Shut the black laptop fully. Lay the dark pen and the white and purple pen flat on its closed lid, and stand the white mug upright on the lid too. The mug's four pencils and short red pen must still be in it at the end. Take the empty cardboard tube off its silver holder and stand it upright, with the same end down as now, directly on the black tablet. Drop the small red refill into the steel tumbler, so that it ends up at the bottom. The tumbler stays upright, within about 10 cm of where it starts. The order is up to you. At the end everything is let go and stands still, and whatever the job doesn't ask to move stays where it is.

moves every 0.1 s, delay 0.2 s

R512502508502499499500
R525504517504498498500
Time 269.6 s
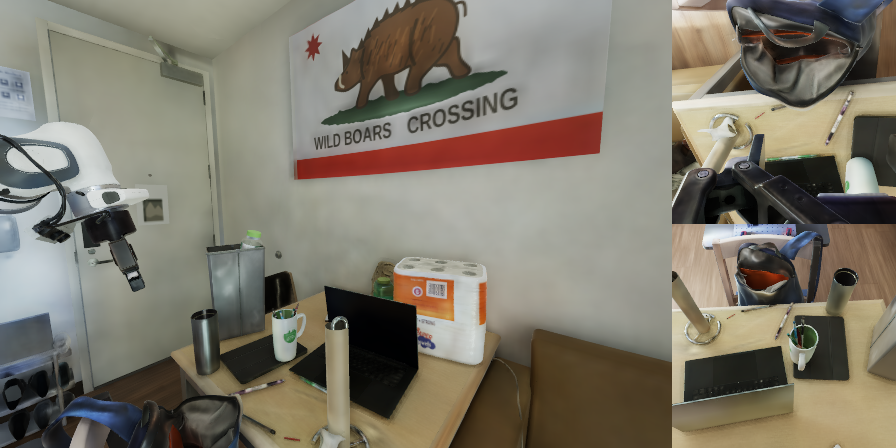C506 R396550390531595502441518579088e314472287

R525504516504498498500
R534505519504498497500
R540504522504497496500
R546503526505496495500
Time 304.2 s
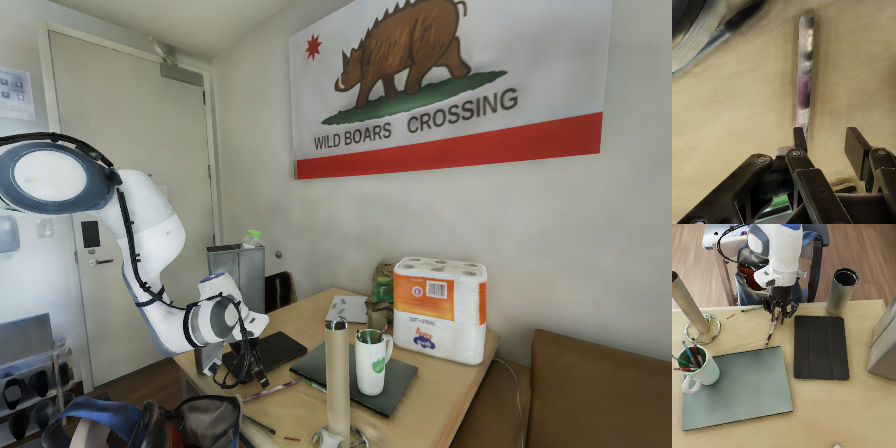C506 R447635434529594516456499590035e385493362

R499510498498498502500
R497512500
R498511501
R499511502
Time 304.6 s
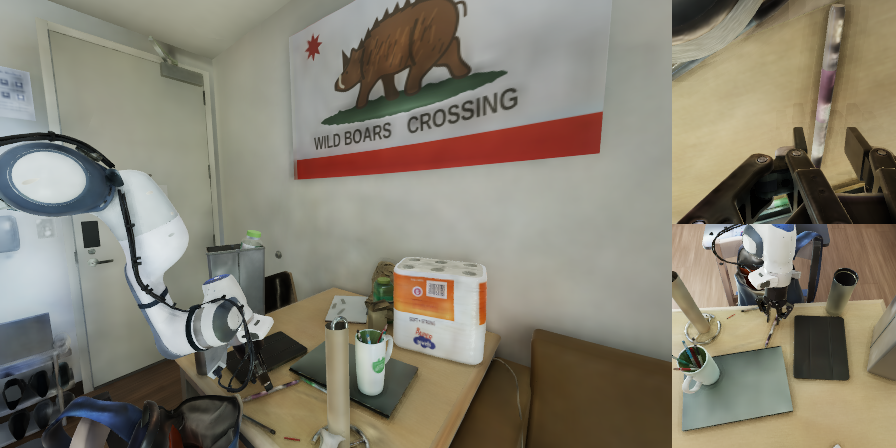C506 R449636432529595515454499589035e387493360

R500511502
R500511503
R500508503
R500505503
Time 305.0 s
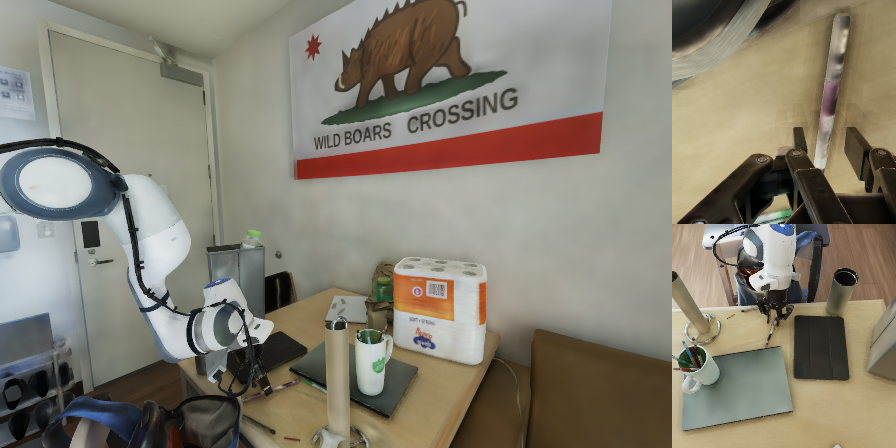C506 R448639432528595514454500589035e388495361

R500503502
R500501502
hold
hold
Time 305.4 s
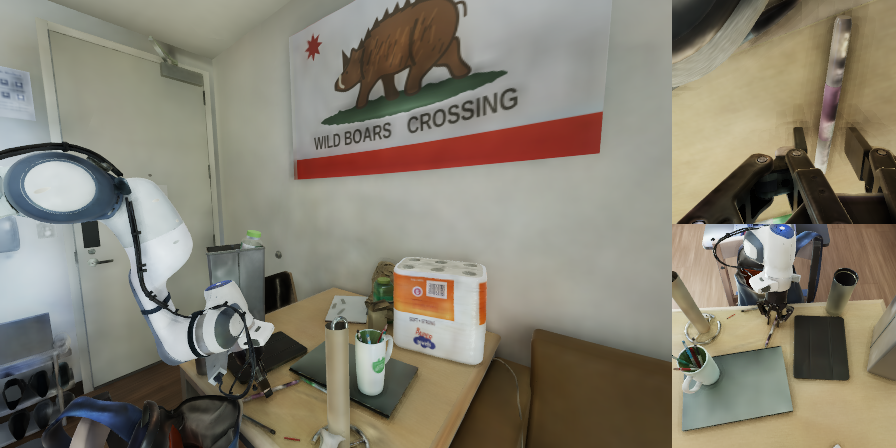C506 R448640432528595514454500589035e388496362

hold
hold
hold
hold
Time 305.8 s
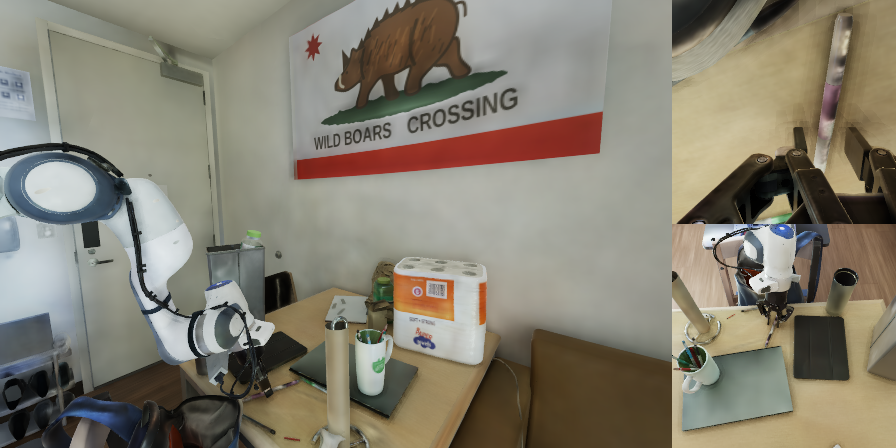C506 R449640432527595515453500588035e388496362

hold
hold
R499501500
hold
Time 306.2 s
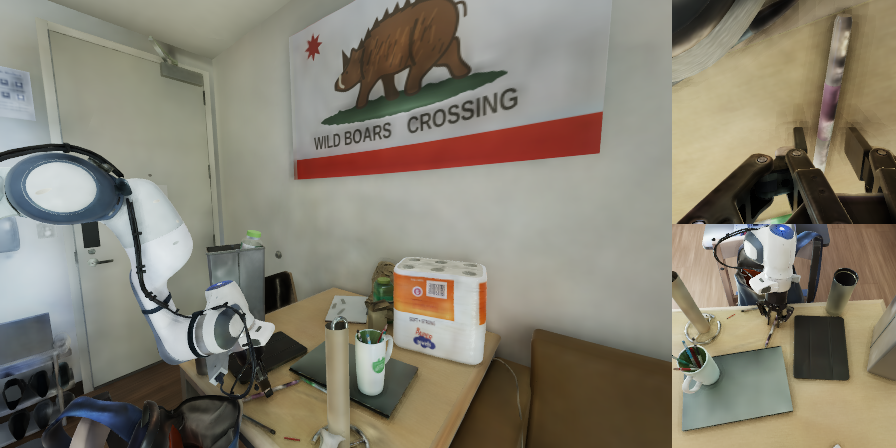C506 R449640432527595515453500588035e388496362

R500502500
R500502500
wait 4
R500500500500500500465
R500500500500500500465
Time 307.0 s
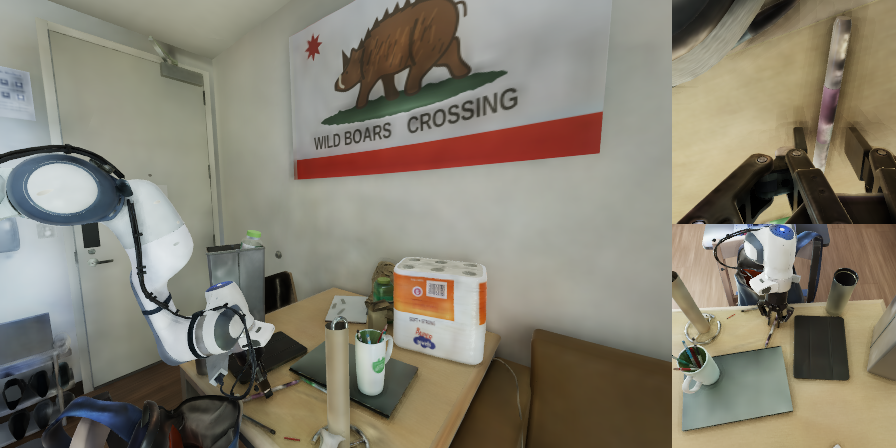C506 R448641432527595515453500588035e388497362

R500500500500500500468
R500500500500500500478
R500500500500500500488
R500501499500500500491
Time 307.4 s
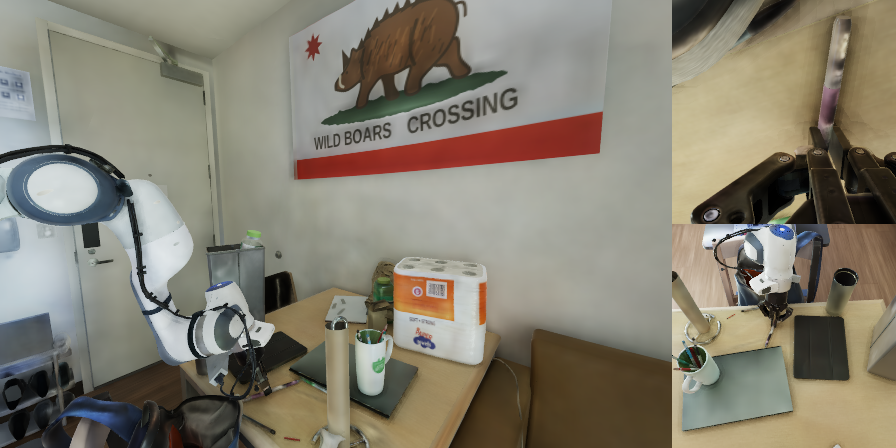C506 R448641432527595515453500588010e388497362

R500500500500500500491
R500500500500500500491
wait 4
R501486501
R503471502
R515461512
R527454519
R535463523
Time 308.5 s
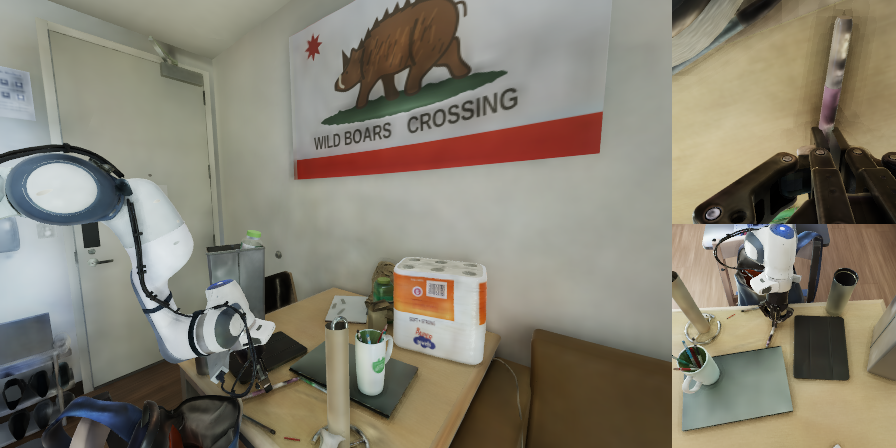C506 R449638435527595516453498588009e389496361

R538476525497499500491
R537490526497499500491
R536500529497499501491
R537506531497499501491
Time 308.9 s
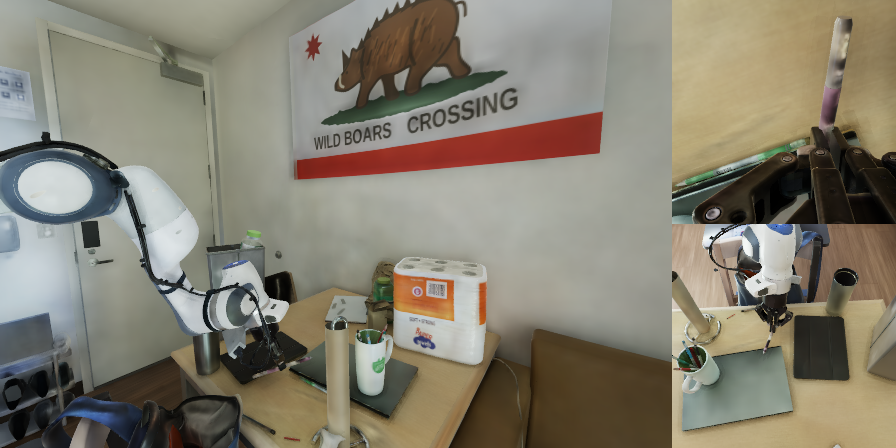C506 R459627442528595517453498588009e391495358

R538507533
R540506534498499501491
R541505535
R541504535499498501491
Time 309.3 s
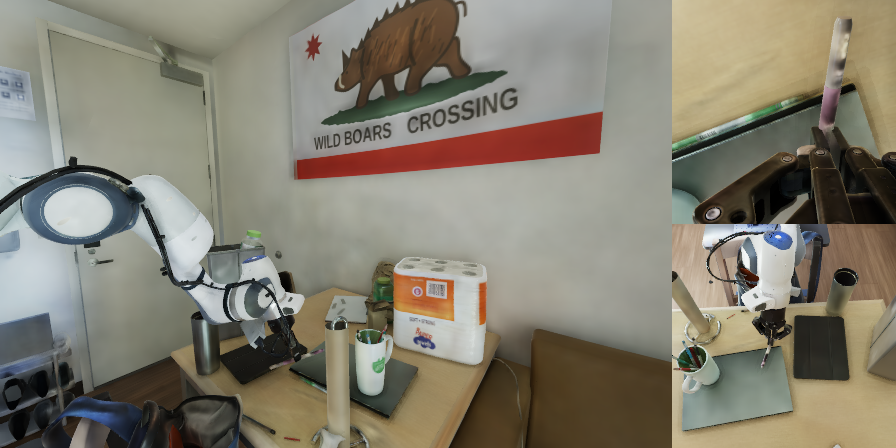C506 R469627451528595516452499588009e395503361

R540505534
R536506531
R532506527
R526506523
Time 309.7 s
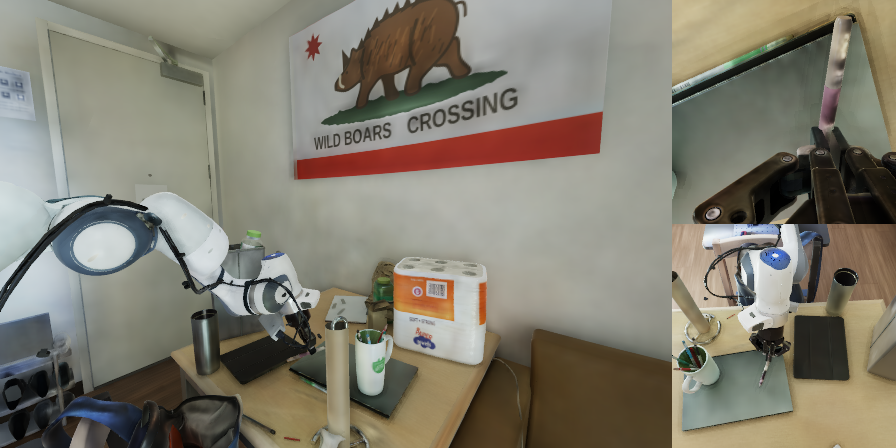C506 R480627460528595517450499587009e400514364

R519509517
R513512513
R508513509
R505511507
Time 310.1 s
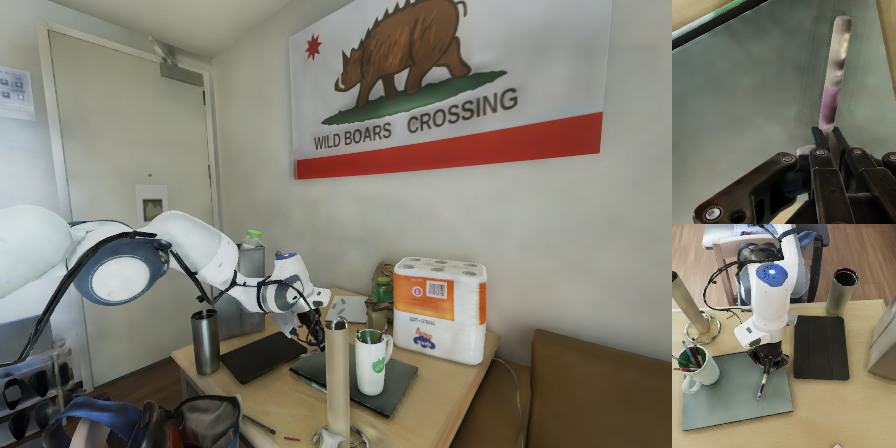C506 R487629466528595517450499587009e402526367

R503508506
R501507505
R500507503497499501491
R499508502497499501491
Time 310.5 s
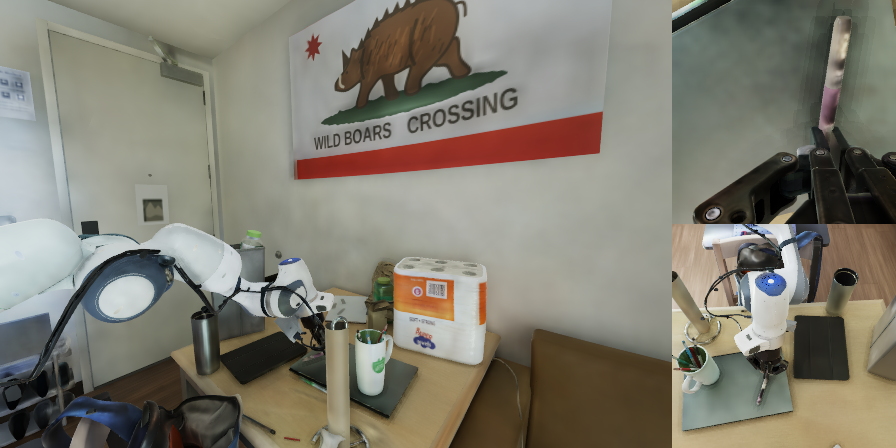C506 R489633467528594517450499587009e402532368

R498505501
R498502501
R498500501
R498499500
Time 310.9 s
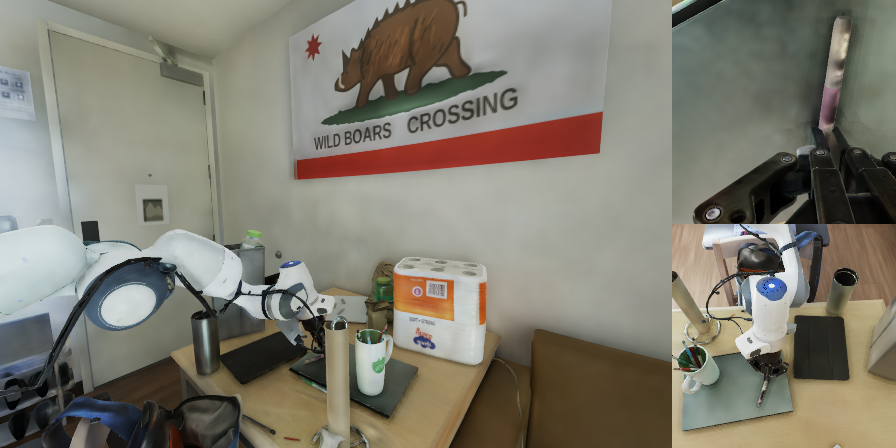C506 R490635468528595517450499587009e402535369

R497499500
R497499500
R498499500
hold
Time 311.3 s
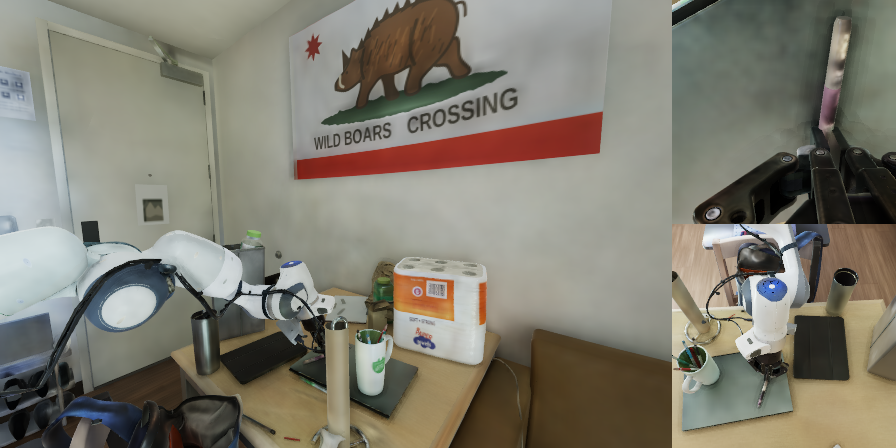C506 R490635468528595516450500587009e402536369

hold
hold
hold
hold
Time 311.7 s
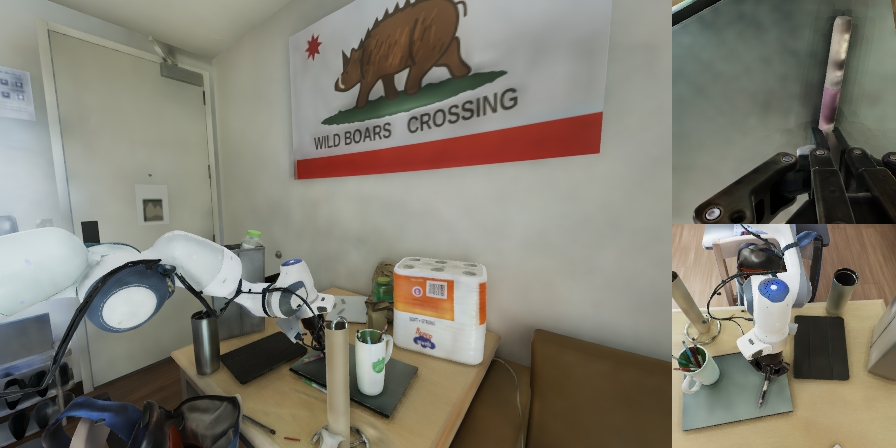C506 R489635468527595515450500586009e402537370

hold
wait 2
R500500499500500500519
R500500499500500500519
R500500499500500500519
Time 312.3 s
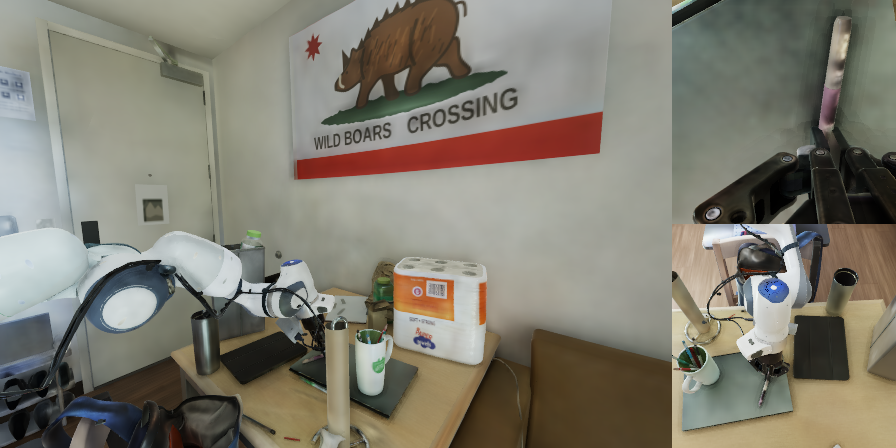C506 R489635468527595515450500586009e402537370

R500500499500500500510
hold
hold
hold
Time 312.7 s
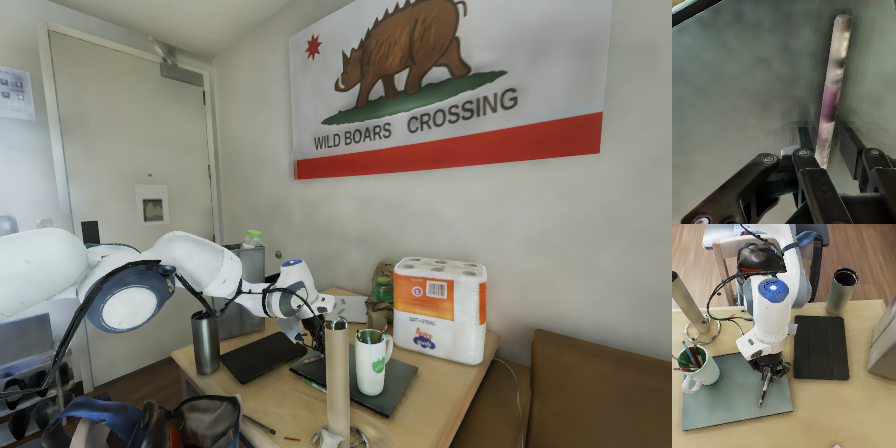C506 R489635468527595515450500586028e402536369

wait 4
R498486496
R496473492
R489472478499507501500
R482474465497514502500
R481482465497515502500
R477489459497517502500
R473493455497519502500
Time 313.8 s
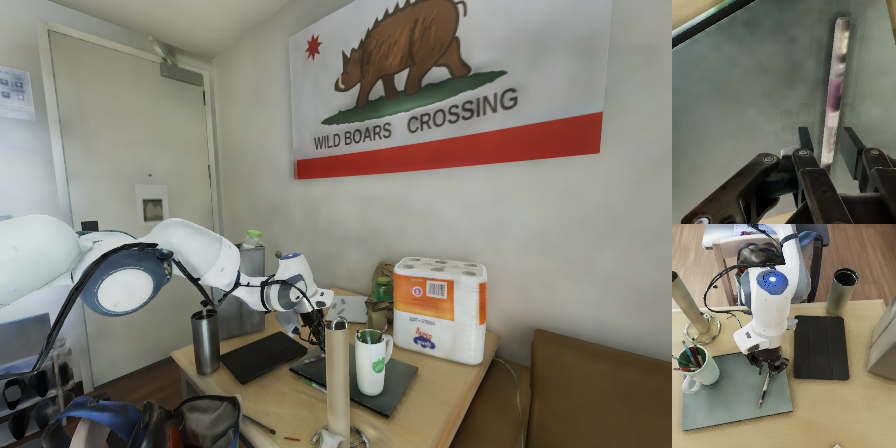C506 R489630464527596512455501589028e401528368

R474495458497518502500
R472495456497519502500
R471494455497520502500
R473493459498518501500
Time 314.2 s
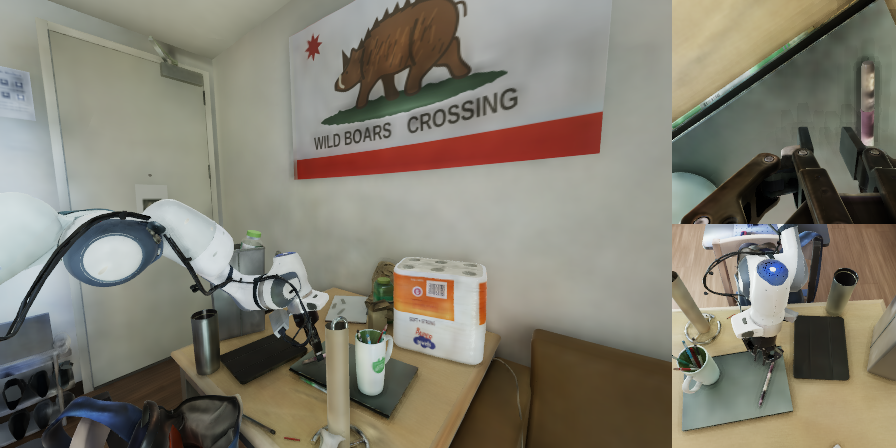C506 R484629453526597504471504595028e399517366

R471493457497519501500
R470493456497520501500
R472493460498518501500
R471493458497518502500
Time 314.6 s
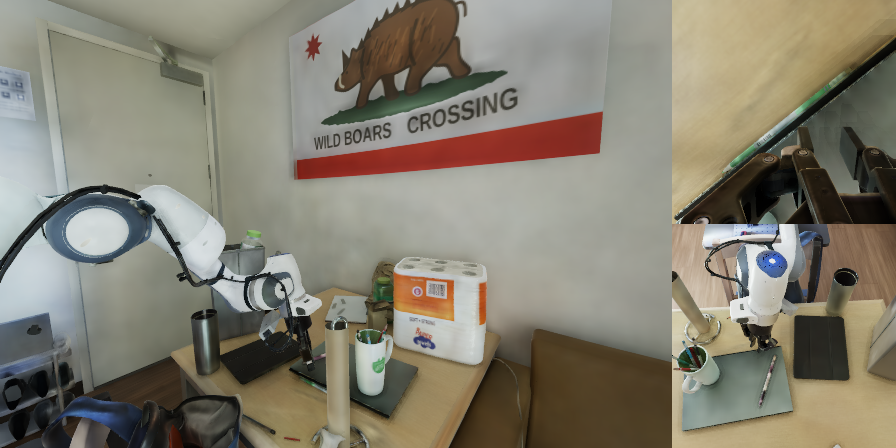C506 R479629441524597495488508599028e396509365

R470493456497519502500
R472493460497518502500
R470493458496519502500
R469492456496520502500
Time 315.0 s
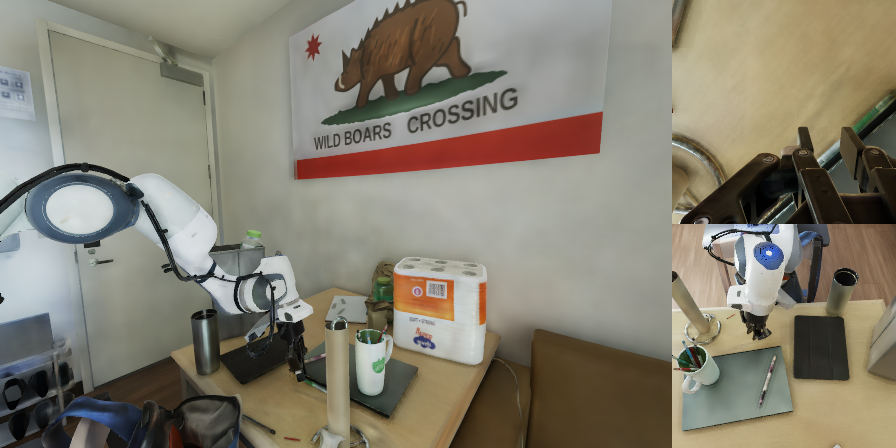C506 R473629430521597489506510599028e393502363

R471492461496518502500
R470492459496519502500
R469492457495520502500
R472492461496518501500
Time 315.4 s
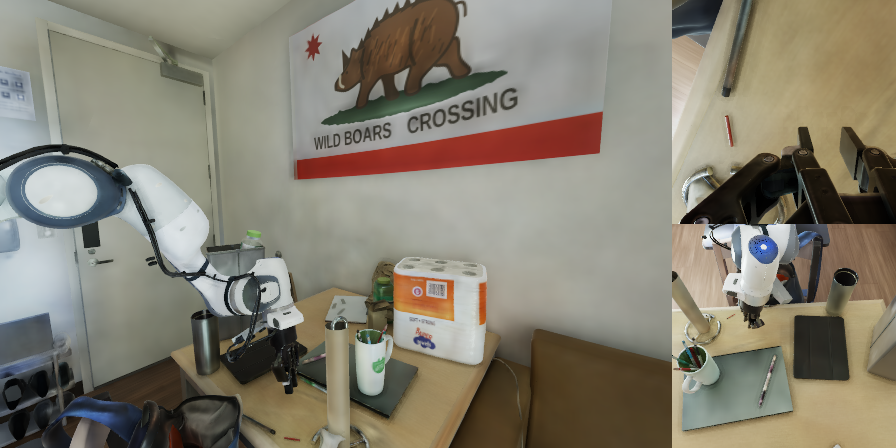C506 R467629418516597482523514596028e391497360

R471497461496518501500
R472501463496519501500
R476501471496515501500
R482508481497510501500
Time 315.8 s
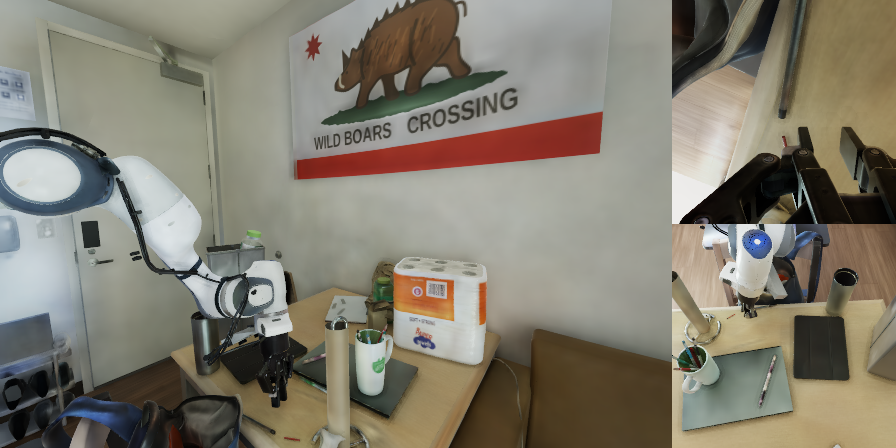C506 R461630407510597476540518590028e389492358

R487511490498506500500
R489514495499503500500
R492512499
R496514503
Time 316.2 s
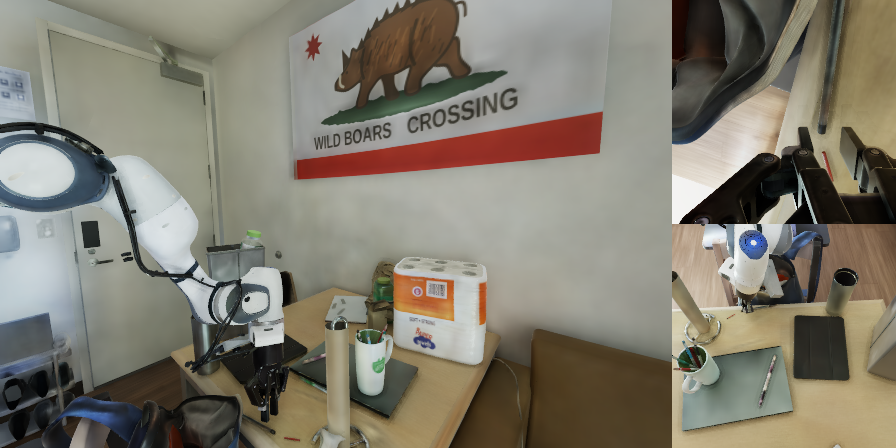C506 R457633400506596473548521585028e388491357

R498514507
R500514509
R501512509
R502510509501501498500
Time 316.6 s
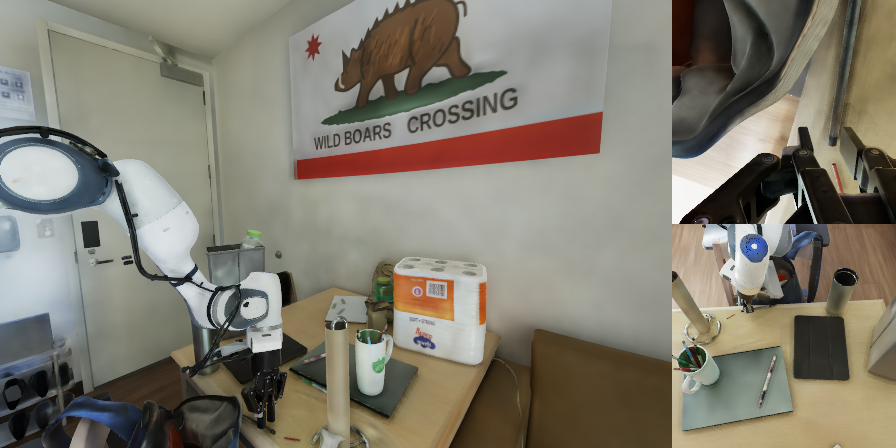C506 R456636399504596472548523585028e389492358

R503509510501501497500
R503508510502501497500
R503508510502501497500
R503508509
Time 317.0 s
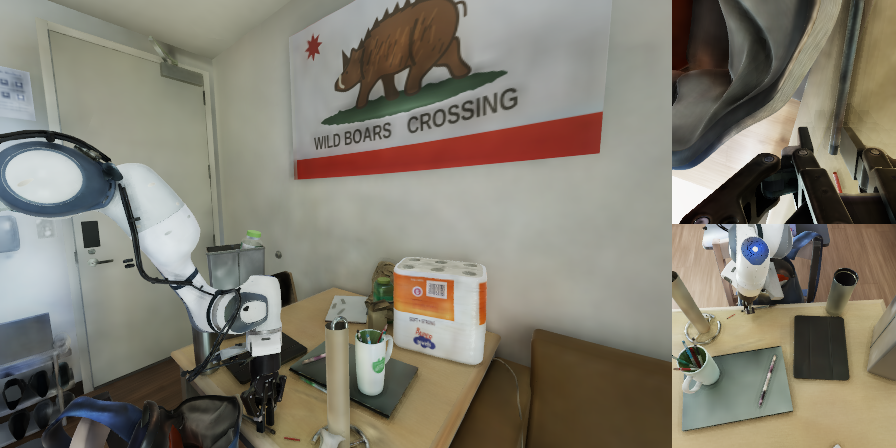C506 R455638399504596472548523585028e389493359

R503508508
R502508508
R502508508
R502507508
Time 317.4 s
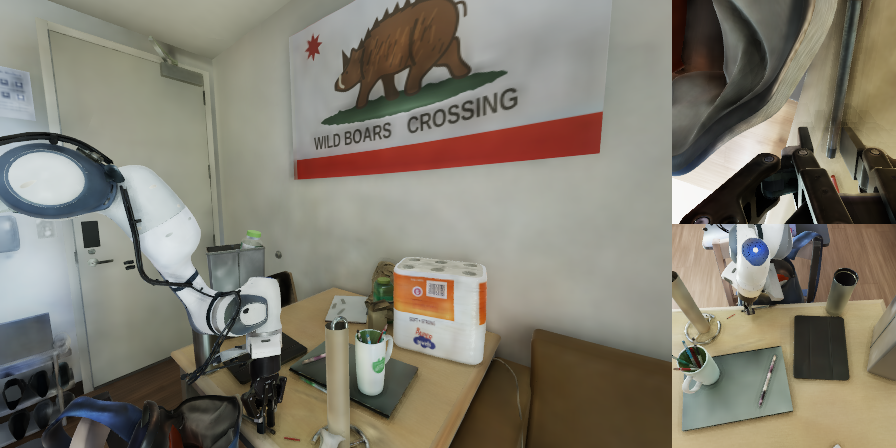C506 R456639399505596472548522585028e389494359

R503506508
R503505509
R503504509
R503504509
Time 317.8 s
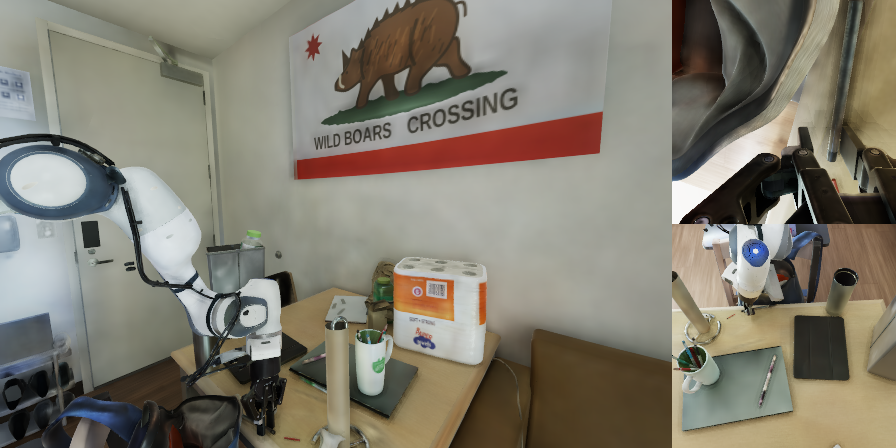C506 R456640399505596472548522585028e390494359

R503504509
R502504507
R502503505
R502502502
R501502500
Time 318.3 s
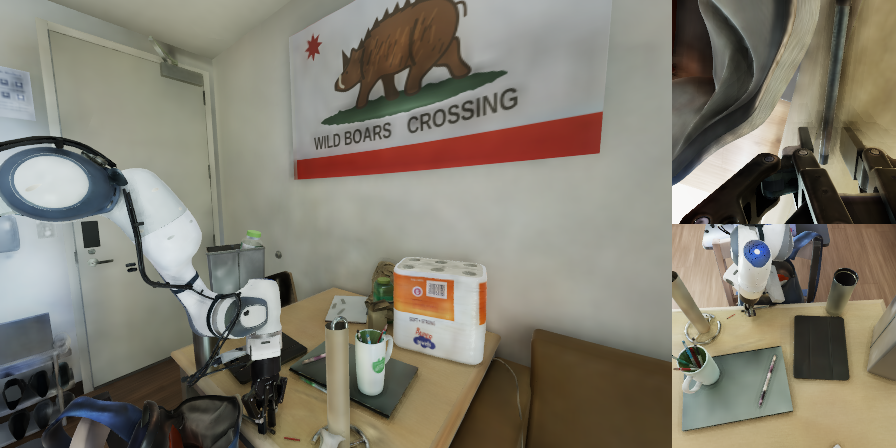C506 R456640401506596473549521585028e390495360

R501502499
R501502499
R501502499
R501503499499499500487
R501504499499499500487
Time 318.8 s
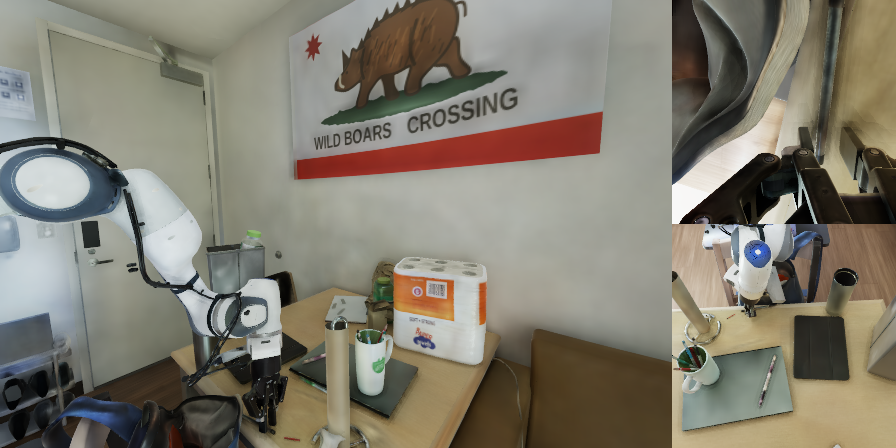C506 R456640401506596473550520584028e390495360

R500504498499500500490
R499503497
R498503497
R498503497
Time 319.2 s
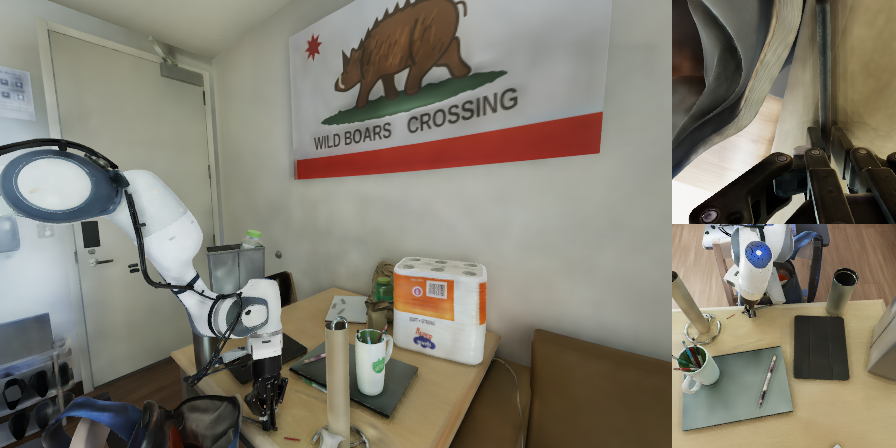C506 R457640402507596473549520585014e390496360

R498503497499500501485
R498503497499500501485
R498503497499500501488
R498502496499500501492
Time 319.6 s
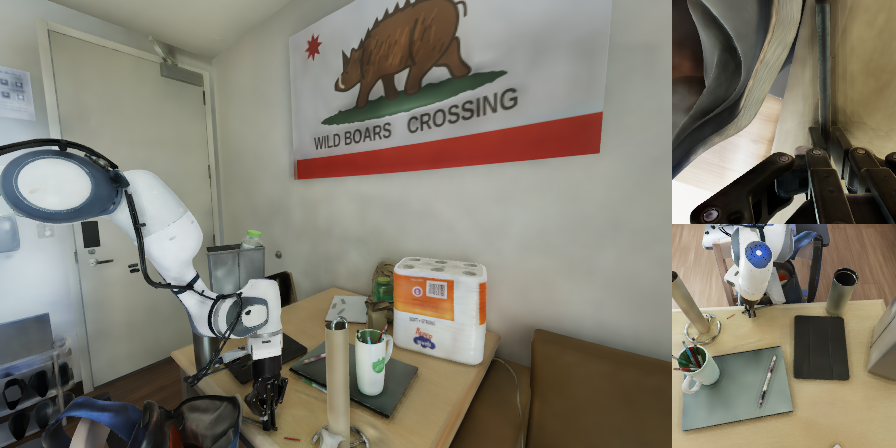C506 R457640402507596473549520585010e390496360

R498502496499500501492
R498502496499500501492
R498502496
R498502496
R498502496
R498502496
R499486498
R501471499
R511464507501500500492
R520458514502500500492
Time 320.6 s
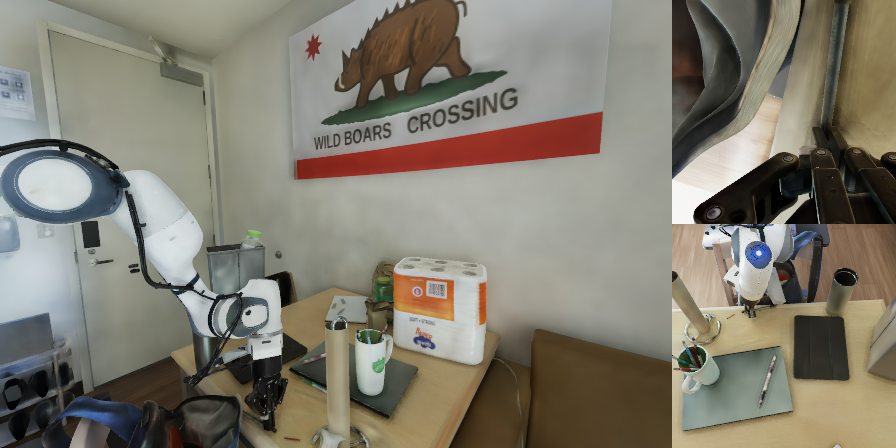C506 R457640402507596473549520585008e390496360

R524457518503500500492
R528466521504500500492
R530476524505499500492
R531485527505499501492
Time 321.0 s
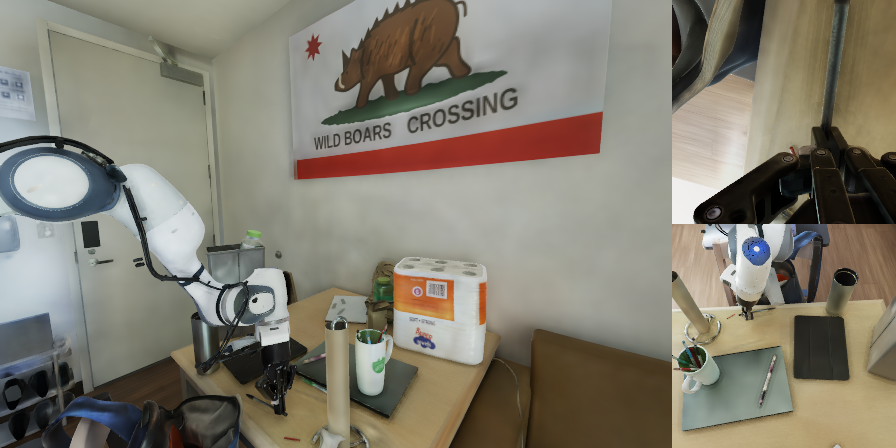C506 R464633407511596476550516585008e390495360

R522492522504499502492
R523496524504500503492
R526497527505500503492
R531496532506499502492
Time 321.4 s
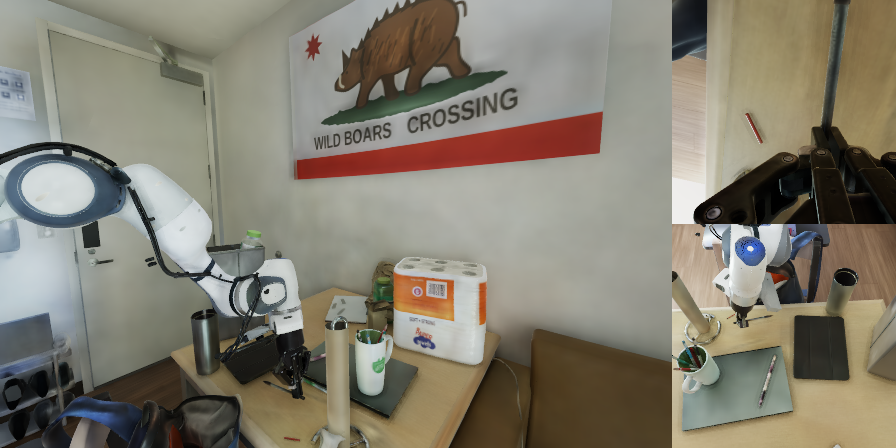C506 R474629414515597480550510586008e392498361

R525495526505499503492
R526495526505499502492
R528494529506499502492
R532493533507499502492
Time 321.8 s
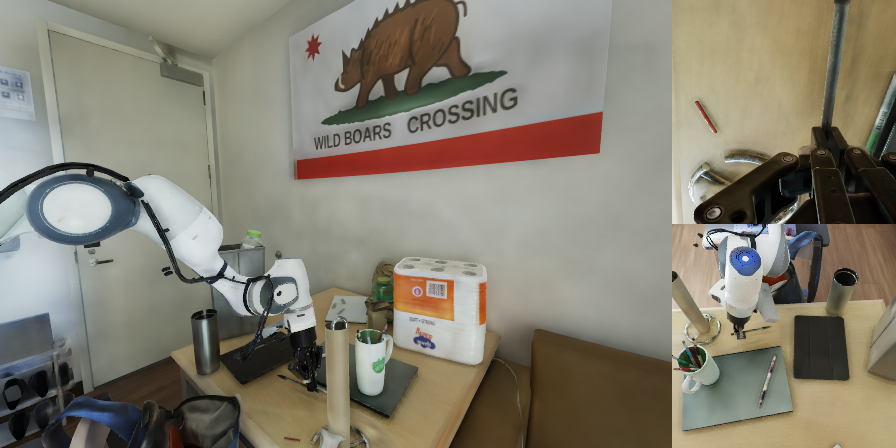C506 R483630421518597484550504586008e396505363

R524493527505499503492
R526494527505499503492
R526495527506499503492
R526494527506499502492
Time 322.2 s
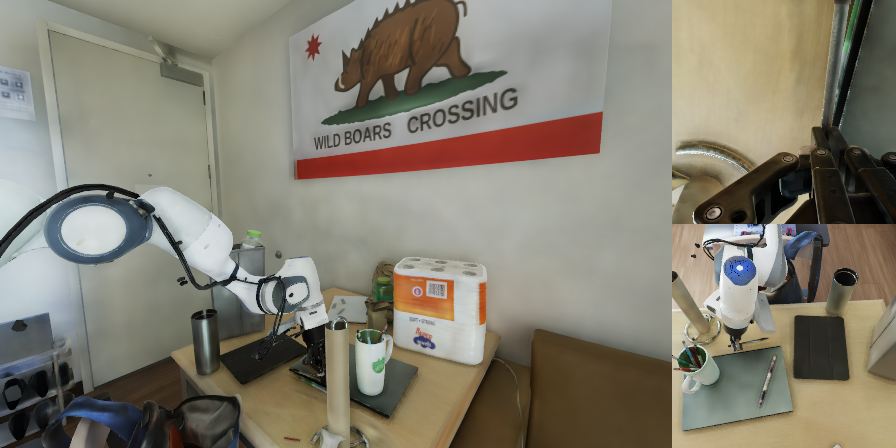C506 R492630428521597489550499586008e399513364

R523495524506499502492
R517499519504499503492
R511503515504499504492
R507504513503499504492
